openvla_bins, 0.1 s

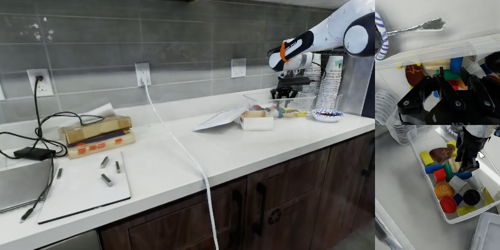R 522 -105 1096, 9 88 47, -99 5 9, 40. Camera 329, -4 -95 -32

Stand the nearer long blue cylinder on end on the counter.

128 130 129 128 128 127 113
